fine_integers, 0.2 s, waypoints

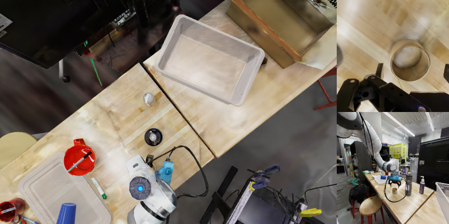R 550 -94 62, 0 0 -100, -29 96 0, 88. Camera 560 -296 1138, 4 -7 -100, -87 -50 0
54988,-9404,6247,4561,-31046,-16,8780

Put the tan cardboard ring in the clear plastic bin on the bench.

55162,-9305,2647,4620,-31067,96,8780
